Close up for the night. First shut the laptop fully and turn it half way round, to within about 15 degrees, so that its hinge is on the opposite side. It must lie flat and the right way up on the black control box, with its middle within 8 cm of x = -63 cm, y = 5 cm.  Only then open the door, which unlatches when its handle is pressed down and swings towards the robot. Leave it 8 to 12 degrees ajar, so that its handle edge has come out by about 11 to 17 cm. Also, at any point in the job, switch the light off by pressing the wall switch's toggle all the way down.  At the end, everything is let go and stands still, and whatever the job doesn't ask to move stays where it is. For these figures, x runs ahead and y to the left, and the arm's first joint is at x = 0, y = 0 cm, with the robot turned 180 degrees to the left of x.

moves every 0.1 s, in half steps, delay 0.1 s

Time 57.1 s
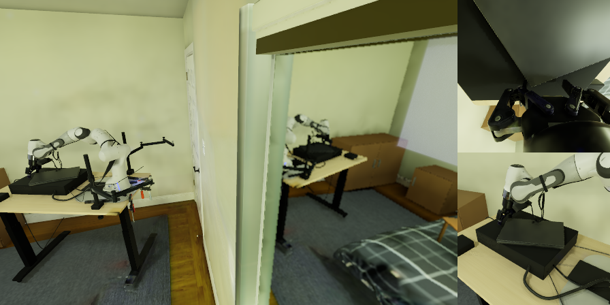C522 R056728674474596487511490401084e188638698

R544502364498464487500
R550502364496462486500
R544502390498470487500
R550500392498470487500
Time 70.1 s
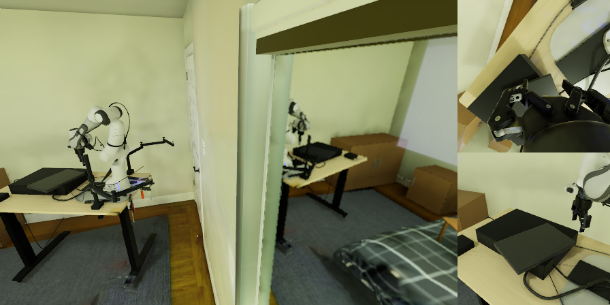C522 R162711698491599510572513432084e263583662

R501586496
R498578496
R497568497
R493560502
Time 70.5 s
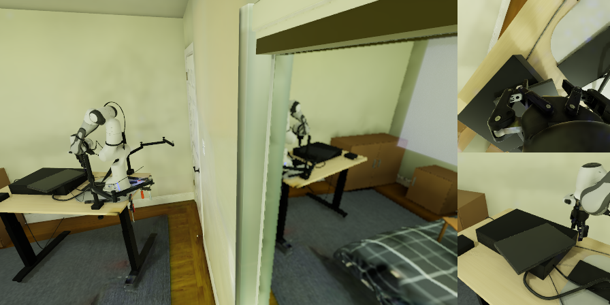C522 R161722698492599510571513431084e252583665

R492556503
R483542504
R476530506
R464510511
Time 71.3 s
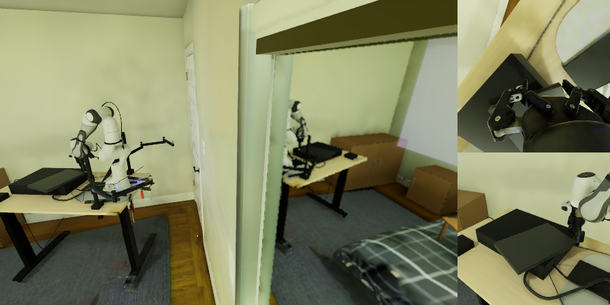C522 R158730699494599510572511431084e243585672

R416478536499490507500
R405478540498484509500
R397482544498480509500
R390484546499474507500
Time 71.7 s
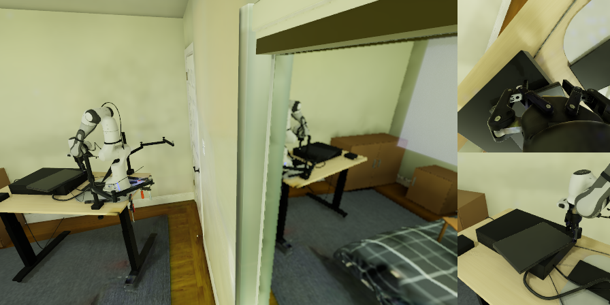C522 R152729702493599509575511435084e239586675

R383484548499470507500
R375486546499468507500
R370486544499466507500
R394488535500474506500
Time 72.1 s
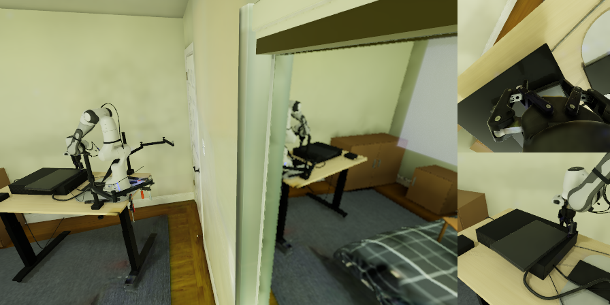C522 R139728708492599507584511447084e232589681

R390490530500474506500
R386488529500470506500
R394488523499474507500
R387488519499472507500
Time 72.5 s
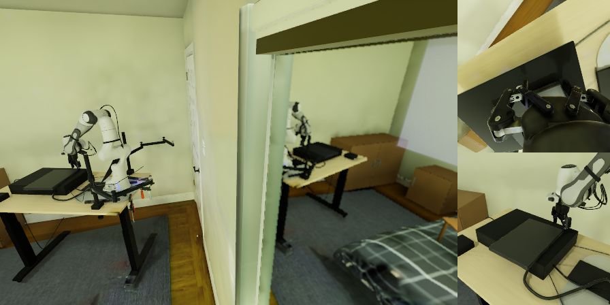C522 R128728712491599506590510458084e226593687

R388488515499472507500
R389488510499474507500
R411490506499480507500
R433490501499488507500
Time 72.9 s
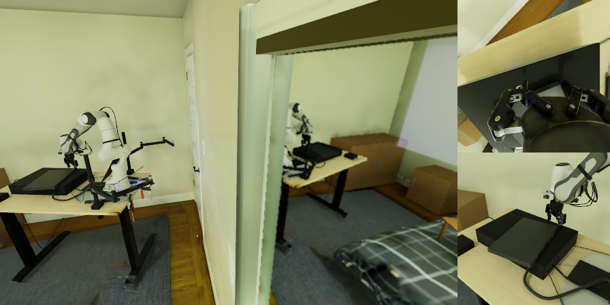C522 R119728714491599504594510468084e221596691

R463492500499492507500
R482494500501494508500
R492494501501494508500
R499496502501494508500
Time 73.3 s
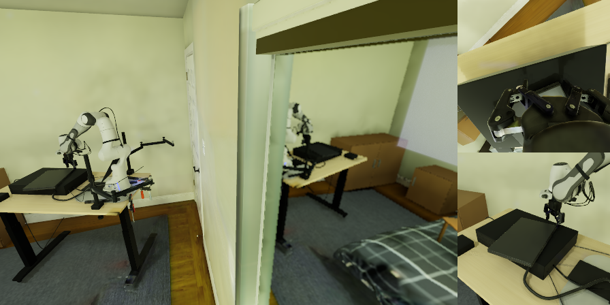C522 R118728715491600504594510469084e219598692

R504496501501494508500
R512498502501494508500
R518498500500494506500
R524498497500494506500
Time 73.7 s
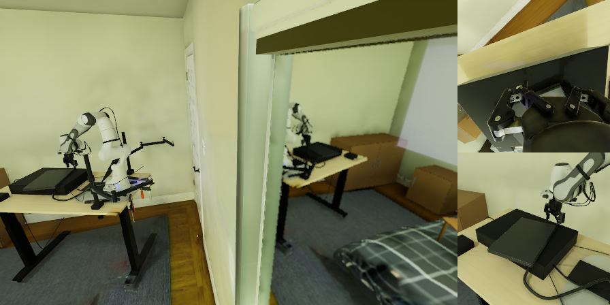C522 R118728716489599504594511469084e220597692

R528498495500494503500
R526496494
R522492493
R518490491502496504500
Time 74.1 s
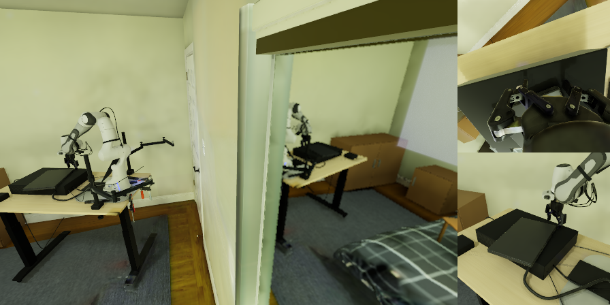C522 R119729716489599504595511469084e220597692

R515488492502496504500
R515490492
R514490493
R511492496
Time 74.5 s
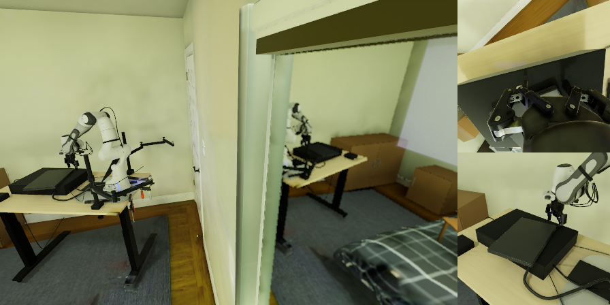C522 R121729716488599504595513471084e221596691

R505496497
hold
hold
R497504500
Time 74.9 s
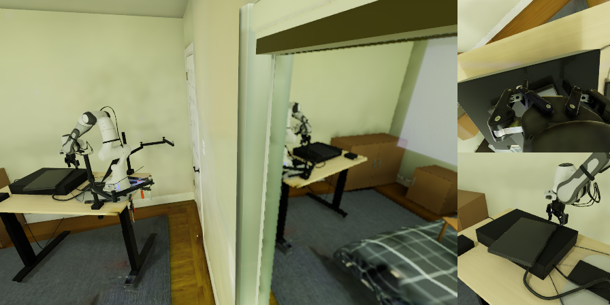C522 R122728715488599505595513472084e223595690

R496502502
R496502502
R496502502
R496502502
R496502502
R497502500
R496502499
R490508494
R482514490499498502500
R478518486
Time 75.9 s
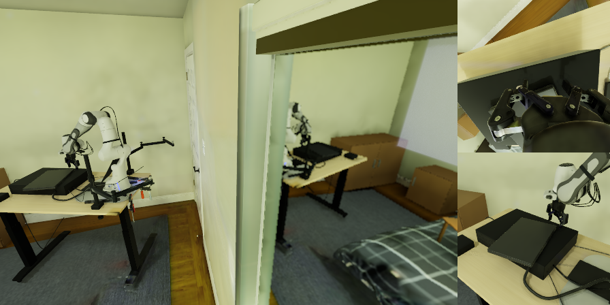C522 R122728715487599504595513471084e222596691

R472522484499496502500
R462512489500494500500
R453504494
R444496497500494500500
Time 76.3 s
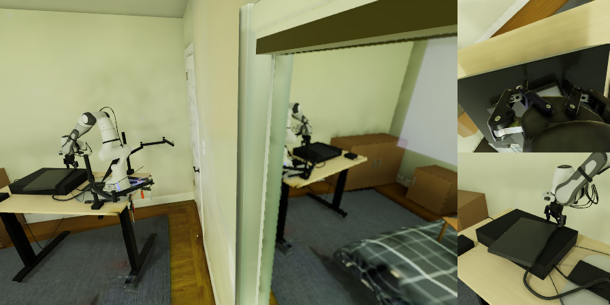C522 R118729713486599503595514473084e220597691

R443492502501494498500
R426490500500492500500
R408488500502488501500
R393488499502482504500
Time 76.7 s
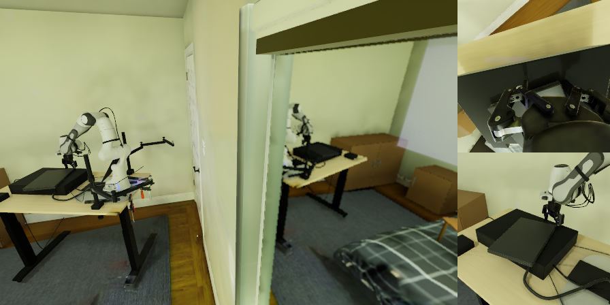C522 R116729713488599502596512476084e219598692

R500500500500500500500
R500500500500500500500
R506502500
R506500500
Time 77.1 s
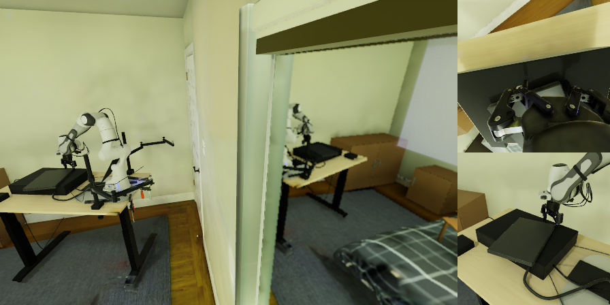C522 R115729713489599502597511479084e218599692

R506500500
R512506502500500503500
R515512505503498505500
R515512505
R513508503
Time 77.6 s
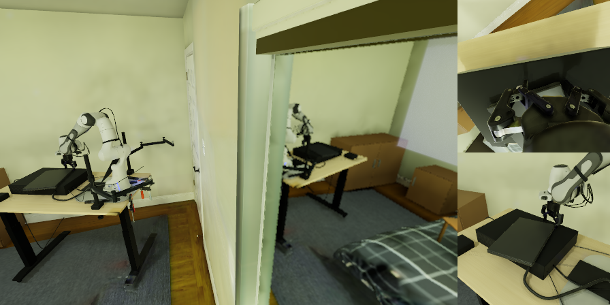C522 R115730713487599502597513478084e218599692

R503500503
R496496502
R483492501
R470486501503496500500
R456484499503494500500
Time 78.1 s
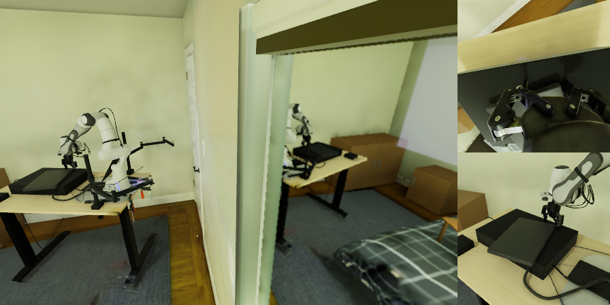C522 R115731713486599502597514478084e218599693

R447484497501494498500
R432480497501490498500
R415476495502488501500
R401478492502484501500
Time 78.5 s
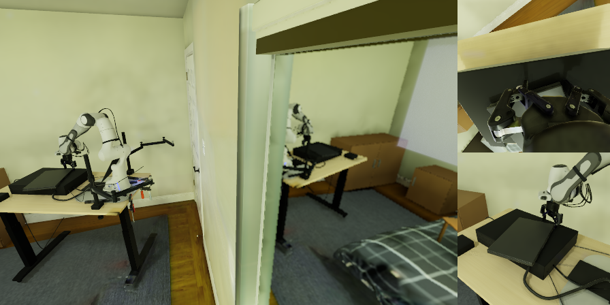C522 R113730713488599502597512481084e216600693

R394482489500480503500
R385484484502476504500
R375488480502472504500
R367490474500470503500
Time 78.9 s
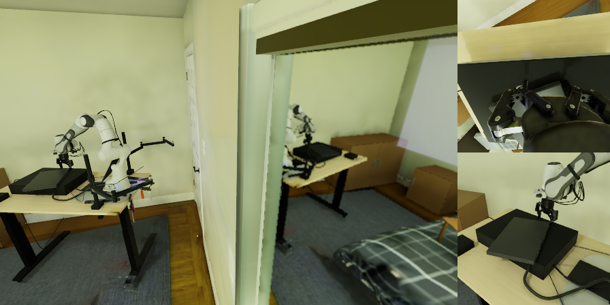C522 R102728713487599501599513493084e211605695

R361492469500468503500
R387492472500478503500
R388492468500476503500
R385492462500474503500e442578519
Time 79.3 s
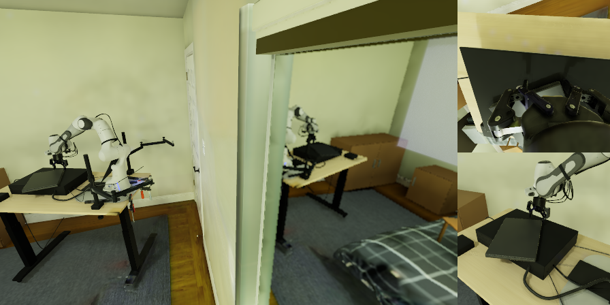C522 R090728711488599499599512507084e204612697

R398490466499478504500e449572520
R390492459499478504500
R387492457497474503500
R401492463497480503500
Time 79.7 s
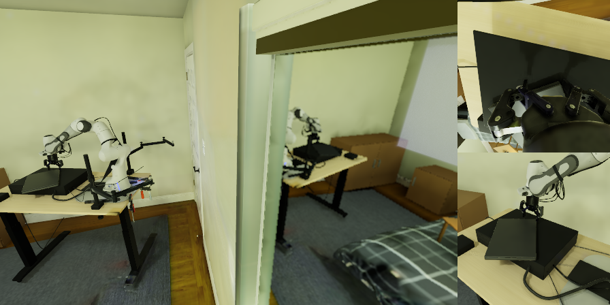C522 R080728706489599498597512520084e199619698

R420492471499488504500
R442494482499494504500
R478496507e496520520
R505498528
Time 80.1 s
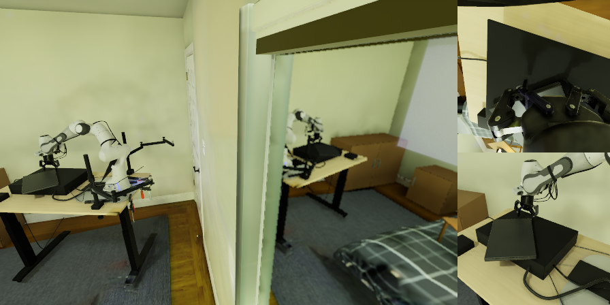C522 R075728704489599497596512525084e196623698

R517500538
R523458538
R525414526
R529406485504500498500
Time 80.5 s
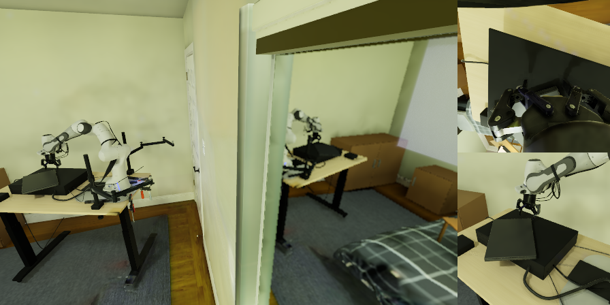C522 R075726709486599495596515525084e198623701

R540416447505500491500
R549440424505500488500
R553468413505502485500
R554486412505504485500
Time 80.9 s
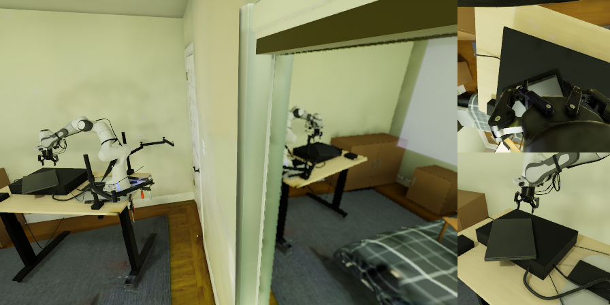C522 R076714700486599495595515527084e201616698

R552496411505506485500
R546496437505506488500
R546494437506506487500
R546492434506506487500
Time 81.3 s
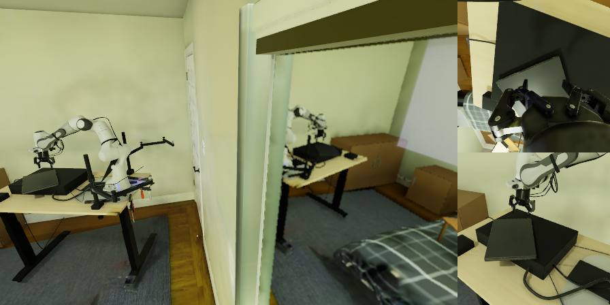C522 R080714687489599496595512528084e202613694

R546492424506506487500
R541492440508506488500
R540492437508506488500e508486488
R542492436508506488500e506488490
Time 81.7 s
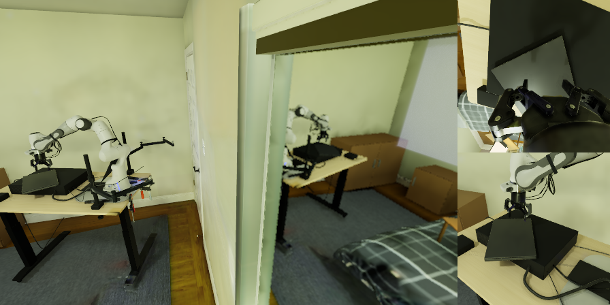C522 R083714675493600496596508527084e201612690

R543492428508506488500
R536494452508506491500
R534496450511506491500
R535496446512506489500
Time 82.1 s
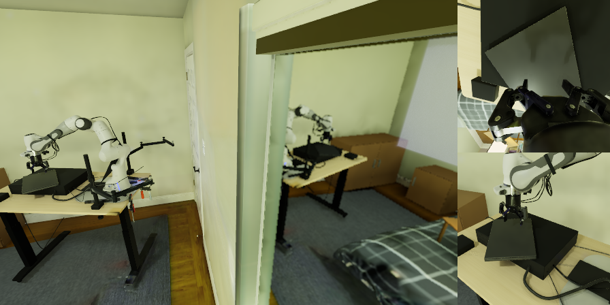C522 R087714663497600495596505527084e201611688

R536496433512504489500e495500488
R530494449512504492500e495504496
R528496445512504492500
R527500444509506492500
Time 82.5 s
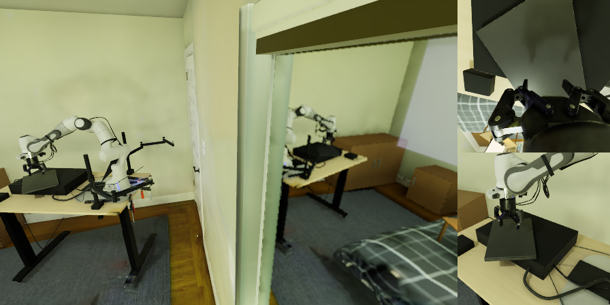C522 R091713652500600497596501527084e200611686

R527504434509506489500
R522504450509506492500e483518499
R520502446509504492500e479524497
R517500441509506492500
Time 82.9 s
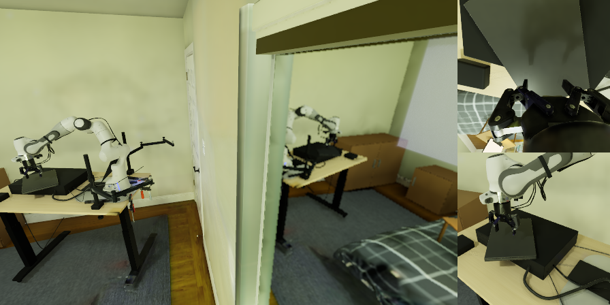C522 R095714640503600499596497527084e199612683

R516500435508506491500
R509498452508506494500
R509498447509506492500e470536493
R508498441509506492500e465542491
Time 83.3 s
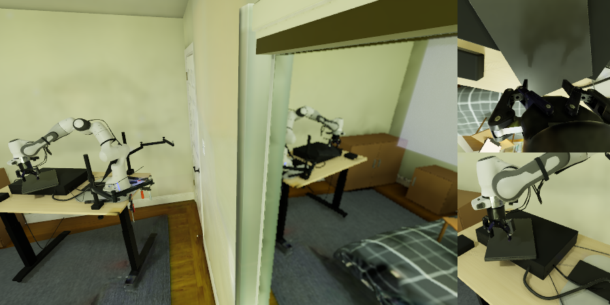C522 R098714629507600499596494527084e197614681

R509500434508506491500
R503502447506506492500
R501502456508506494500
R499500465508508497500e470542493
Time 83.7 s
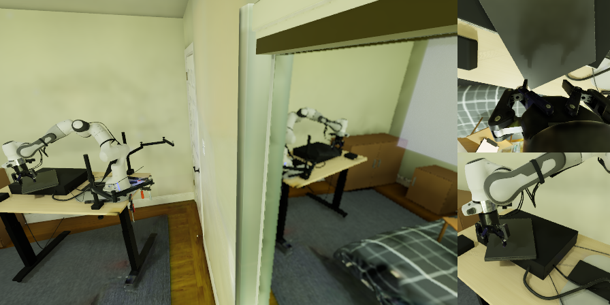C522 R101715618510599500596490527084e193618679

R499496470508508497500e470544498
R497496476507508495500
R495498485505508497500
R492500494505508497500
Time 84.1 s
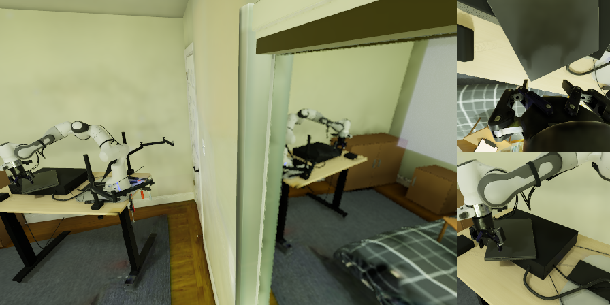C522 R103714611512599500596489527084e191621678

R494500495507506498500e476540503
R494498495510506498500e476540503
R494496492507506498500
R493498496505508497500
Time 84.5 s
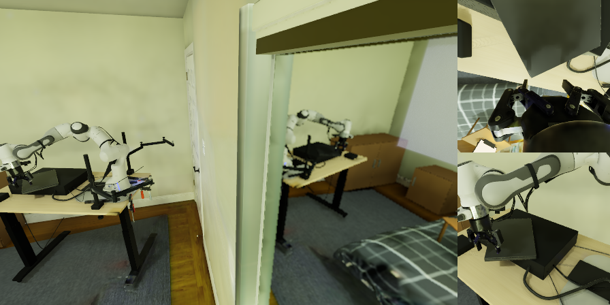C522 R104715608512599501595488528084e189624678

R490498505507508498500
R491498511507508498500e486528504
R490496512508508499500e488526505
R491496513507508501500
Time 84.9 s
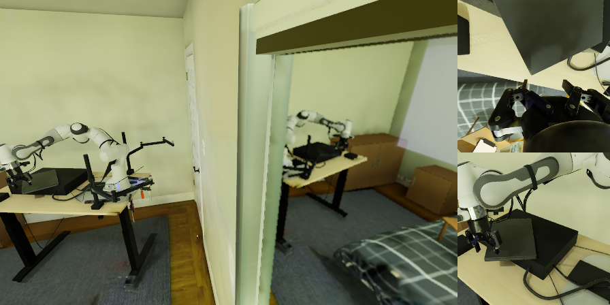C522 R104715607513599501595487527084e188626678

R490498518506508500500
R490496521506506500500
R493496518506506500500
R495498509
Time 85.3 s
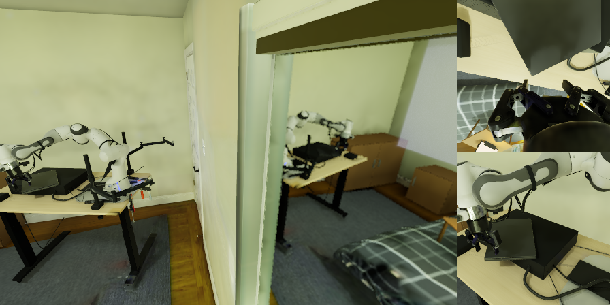C522 R103715608513599503596486525084e187628679

hold
hold
hold
hold
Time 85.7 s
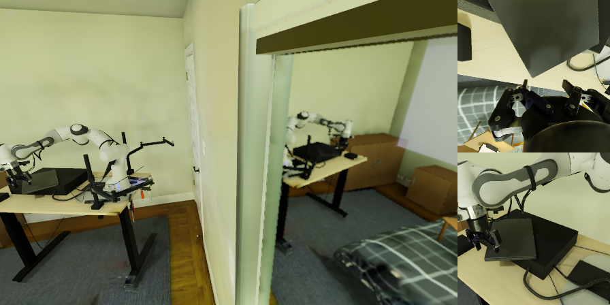C522 R102715608514599503596486523084e186629679

hold
R497528495500496500500
R492558488500492500500
R490562487500492500500
R492566488500492500500
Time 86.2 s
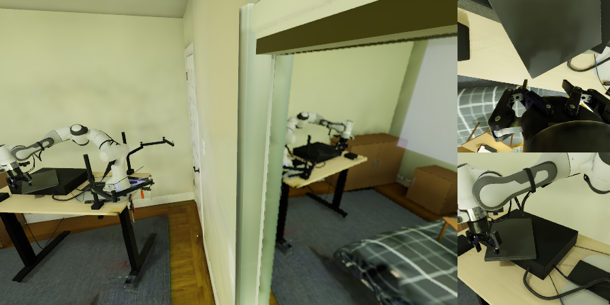C522 R103718608514599504596485524084e186631679

R489562491497494503500e483542504
R490554497496496505500e487538512
R493550499495498503500
R503534503493500502500
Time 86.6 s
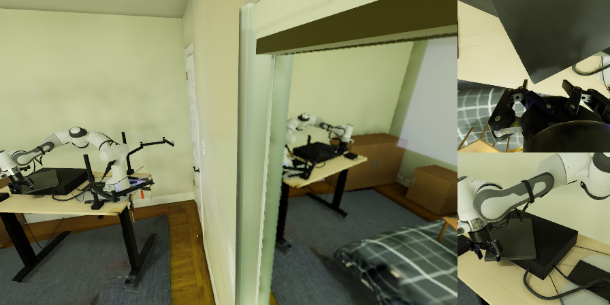C522 R103728608515599507595484527084e183636679

R509520508493500502500
R521504513493498505500
R531496516493496505500e516490558
R538494520495496506500e521486565
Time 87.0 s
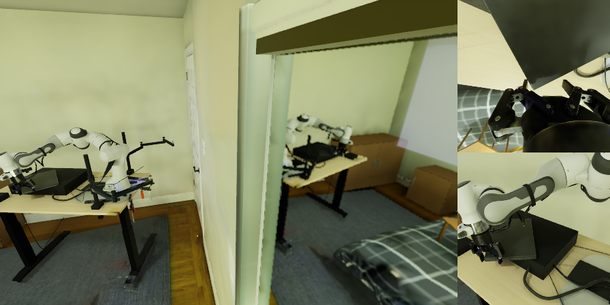C522 R104730610515599505595484527084e183638682

R549492529497496503500
R560492538499494502500
R567492544500490500500
R578494553503484500500
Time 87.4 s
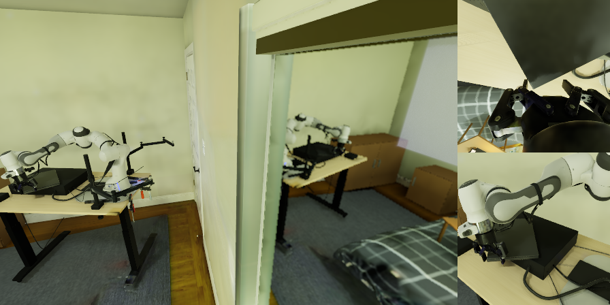C522 R108729611513599502594487530084e185638689

R584496561506480500500
R592496571506472500500
R600496580507468501500
R607500591507464501500
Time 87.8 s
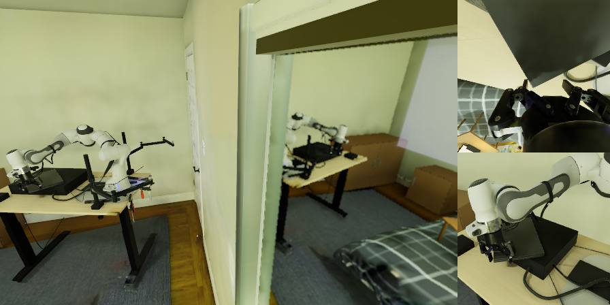C522 R114728615513599502592487538084e188636697

R609500598507462501500
R591502585508470499500
R589504589508470499500e571432552
R593508598510468498500
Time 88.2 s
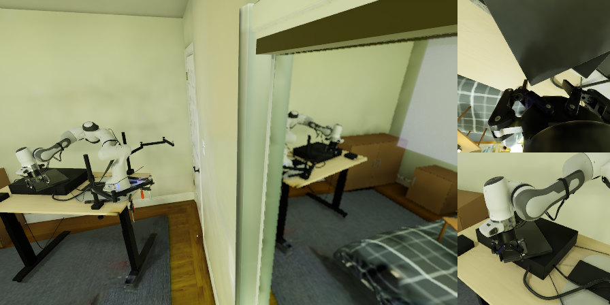C522 R124727624511599503585489552084e196632707

R584508590510472498500
R588508601511470499500
R588508606511468499500
R579508599511472499500
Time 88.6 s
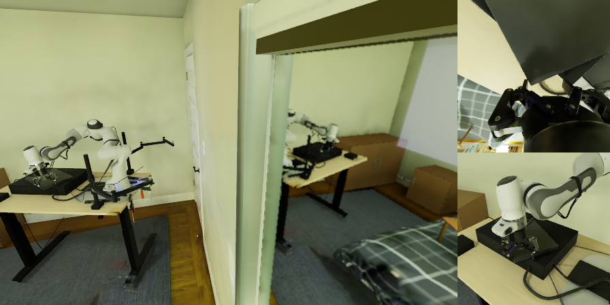C522 R131727631510599504578489562084e202629713

R576506605510472498500
R576504612510468498500
R565504603510472501500e585442530
R566504611511470499500e593442529
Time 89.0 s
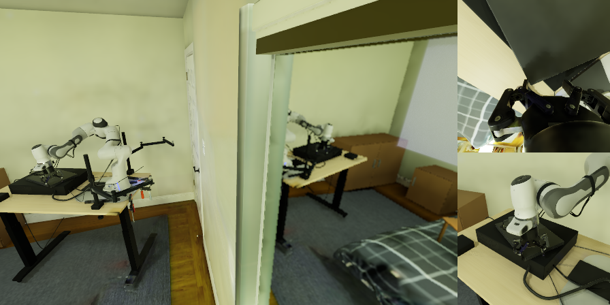C522 R139726641509599505567490573084e212626722

R568506618511468499500
R560508609511472499500
R550510590511482499500
R540516561510488498500
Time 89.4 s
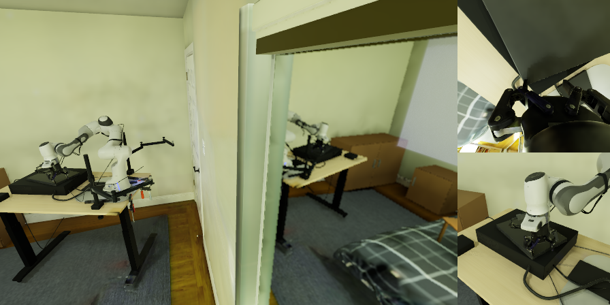C522 R143725654507599508559490580084e220624726

R528514501508492497500
R520514454507492498500
R516514429507494498500
R514482441507496498500e474452444
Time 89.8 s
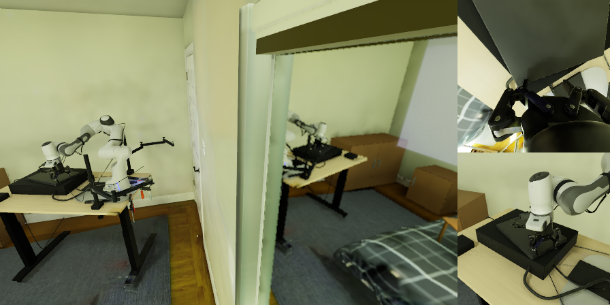C522 R145725651506599509557489582084e222622726

R513452464505498497500e497442451
R508422488505500497500
R506404502505502497500
R509432508
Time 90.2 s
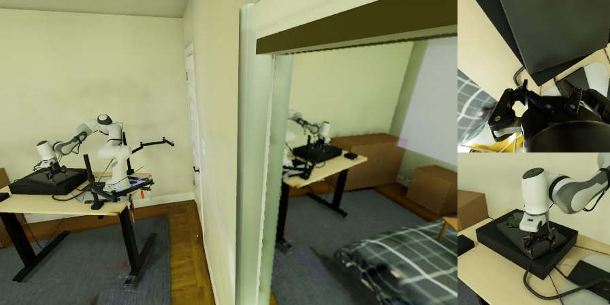C522 R145718645506599510556488582084e220619723

R512464510502498494500
R517492511502498494500
R518504510501498493500
R518504507501496493500
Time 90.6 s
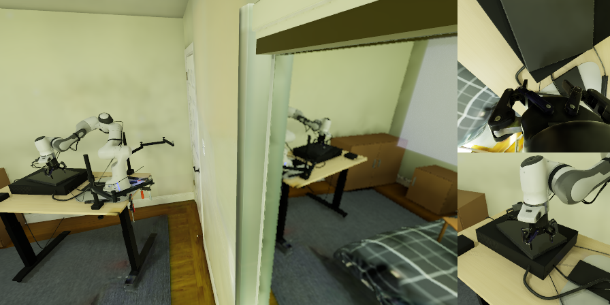C522 R144711645505599511557488581084e222615721

R518504507501496493500
R513504506
R508504506
R505506504
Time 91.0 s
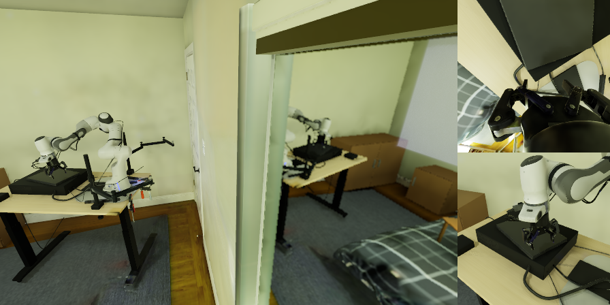C522 R146711645508599511556486582084e223614720

R502506501
R501506498
R500504494
R498502493
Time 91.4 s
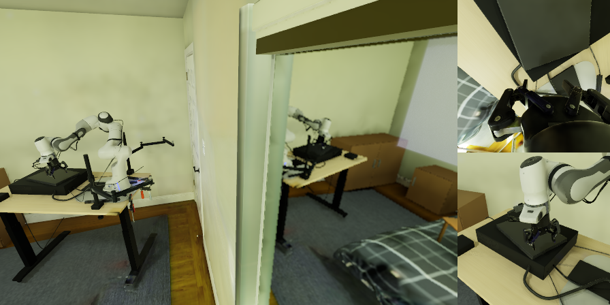C522 R147711647509599513555484582084e223613719

R497502495
R497502495
hold
hold
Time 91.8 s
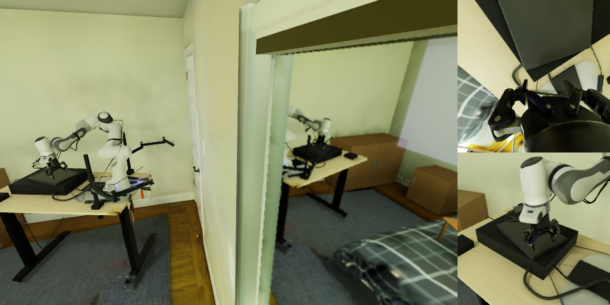C522 R146711646508599512555485582084e223613719

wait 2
R499500504500506500500e502502501
R499504520503516497500e503496497
R495508543506536492500e503486487
R490510570512558489500e502474473
